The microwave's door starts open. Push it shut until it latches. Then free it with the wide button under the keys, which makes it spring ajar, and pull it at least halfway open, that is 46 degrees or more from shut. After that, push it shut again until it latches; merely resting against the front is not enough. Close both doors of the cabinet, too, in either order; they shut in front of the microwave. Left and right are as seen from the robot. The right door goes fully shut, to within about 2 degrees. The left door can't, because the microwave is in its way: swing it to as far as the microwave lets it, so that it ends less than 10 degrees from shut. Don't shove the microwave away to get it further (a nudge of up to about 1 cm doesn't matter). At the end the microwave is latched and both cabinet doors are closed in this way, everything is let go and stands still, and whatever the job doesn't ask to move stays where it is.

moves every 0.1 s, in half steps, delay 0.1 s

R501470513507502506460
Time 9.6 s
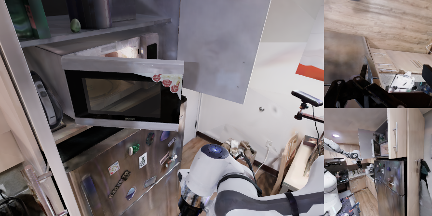C531 R510678344476597491451480415088e642595322

R504440526513504514460
R507394547525508525460
R511358563534512531460
R518336570538516536460
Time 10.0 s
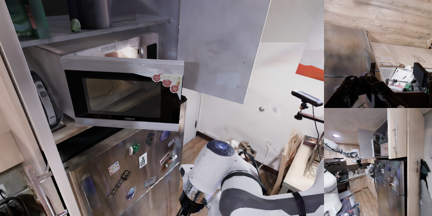C531 R510671348470595497451482415059e646597320

R522328571542518539460
R522328571544518540460
R522332571544518540466
R519334573542518537477
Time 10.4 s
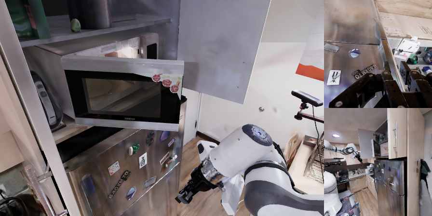C531 R511646358452586517448488415018e657603312

R517336574542518537487
R517334574542518537500
R515334574542518537500
R514342569539518534500
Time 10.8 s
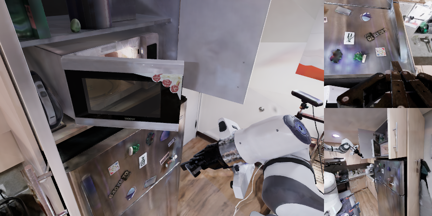C531 R513622369438569538444494418000e662608305

R513350565537516532500
R511376554531514526500
R507396545526512521500
R505434530517510515500
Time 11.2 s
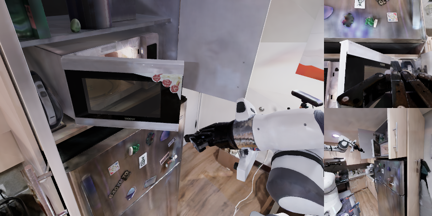C531 R515601377431550552439498421000e662610299

R502460517511506507500
R500478508505506503500
R499484506504504501500
R499486506
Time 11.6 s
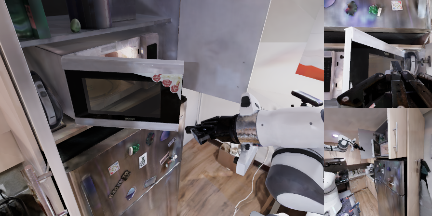C531 R516596380430545555438499422000e661611298

R501486506
R499488506
R499492504
R497496503
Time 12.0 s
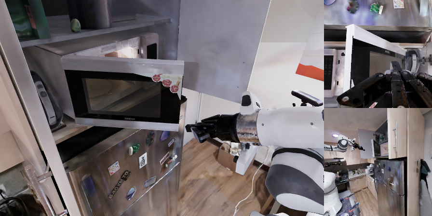C531 R516595380430544557437500422000e660611297

hold
hold
hold
hold
hold
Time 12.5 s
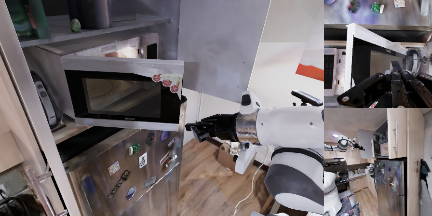C531 R516594380431544557436500423000e660611297

hold
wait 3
R489502520
R478504540499500498500
R461506573497502497500
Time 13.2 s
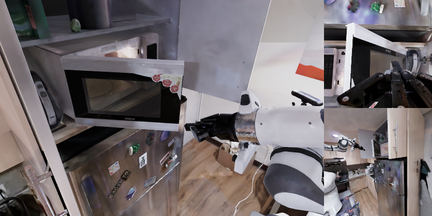C531 R515594381431544557437500423000e658609298

R446506600495502495500
R436506616494502492500
R429506622494500490500
R436504616498498491500
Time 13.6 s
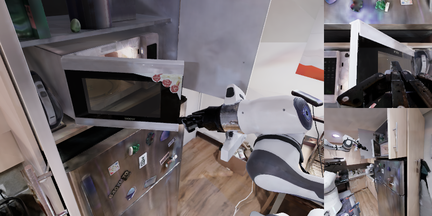C531 R509596394433547557434498425000e651603303

R446502608499496494500
R466500595501494494500
R484498583501494496500
R493498587503492497500
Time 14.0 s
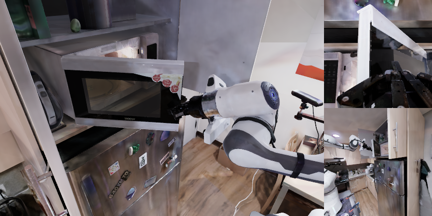C531 R502598410434550557434499425000e641597313

R495502596502490499500
R490510615500488498500
R484516632500488500500
R473518644500486500500
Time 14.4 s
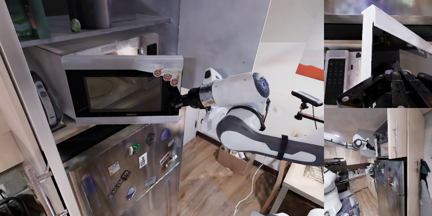C531 R504599426434550557435500424000e636594321

R461518649500486500500
R447516648502486500500
R435514647504486501500
R423512644505486503500
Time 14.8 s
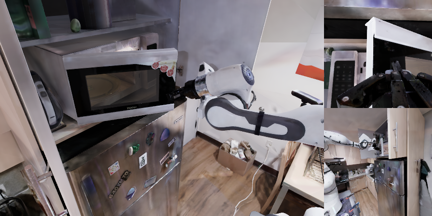C531 R502602449432550554437499422000e627593334

R413510643507486506500
R401508640511488507500
R394506639511488507500
R394504622511490507500
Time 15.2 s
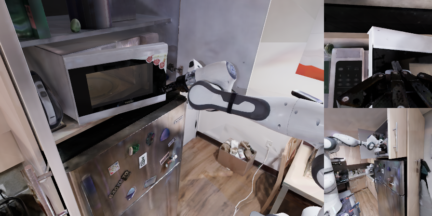C531 R493606469428547551441498419000e611595347

R397502608509490506500
R413498586507490504500
R427492569505492503500
R441486547503492503500
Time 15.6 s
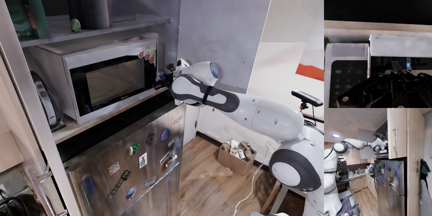C531 R481609485427544552442499419000e595602358

R451484533503492503500
R462484521501492502500
R468484515501492502500
R470484513501494504500
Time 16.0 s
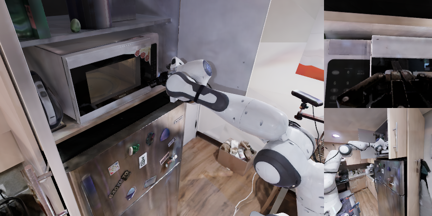C531 R476609490426544551443500418000e588607364

R470484511503496505500
R473486510502496507500
R475486508502496507500
R476486506501496506500
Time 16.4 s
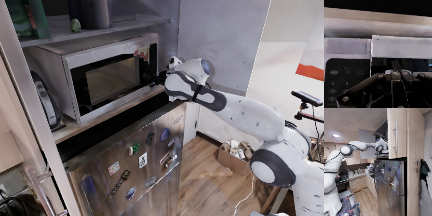C531 R475609492426544551444501417000e587608366

R478486505501496504500
R478486505501496504500
R478486505501496504500
R479486503501496504500
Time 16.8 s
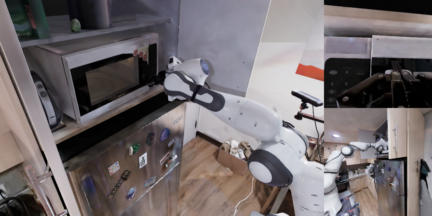C531 R473609493426544551444501417000e586609367

R481486503501498506500
R481486503501498506500
R481486503499498506500
R481486503499498506500
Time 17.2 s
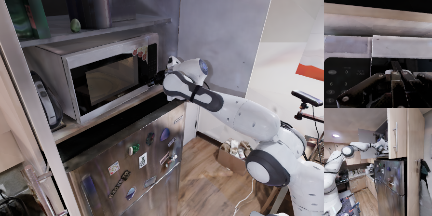C531 R473609493426544551444501417000e585610368

R481486503
R486488499
R491488494
R494488492
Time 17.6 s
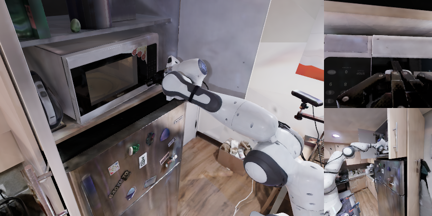C531 R472609494426543551444501417000e584611369

R494488492
R494488492
R494488492
R494490492
R494492492
R496496493
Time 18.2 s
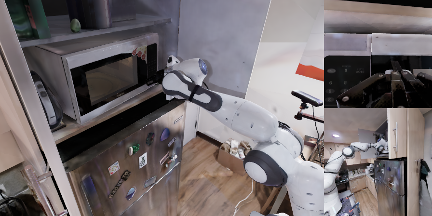C531 R472608494425543551443500417000e584611369

R495498495
R495498495
R495500495
R497500495
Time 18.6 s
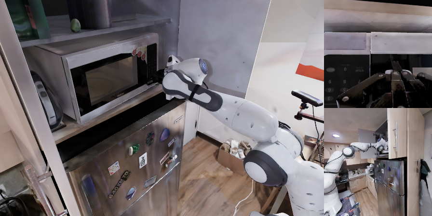C531 R471607494425542551444499417000e584611369

R499502498
hold
hold
R523508491
